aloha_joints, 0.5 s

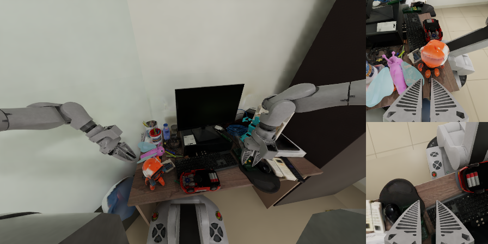R joints 69 -72 -159 -115 -18 40 58, 230 -329 148, 0 0 -100, 20 98 0, 39. L joints -69 87 161 -97 -33 -8 -68, 250 305 169, -3 -55 -84, -100 6 0, 19. Base. Camera -117 25 645, 84 0 -55, -1 -100 -1
[-1.201, 1.511, 2.816, -1.693, -0.572, -0.137, -1.188, 0.16, 1.208, -1.258, -2.771, -2.013, -0.318, 0.694, 1.006, 0.32, 0.000, 0.000, 0.000]

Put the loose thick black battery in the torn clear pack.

[-0.870, 1.355, 2.757, -1.397, -0.729, -0.557, -1.145, 0.18, 1.208, -1.258, -2.771, -2.013, -0.318, 0.694, 1.006, 0.33, 0.000, 0.000, 0.000]
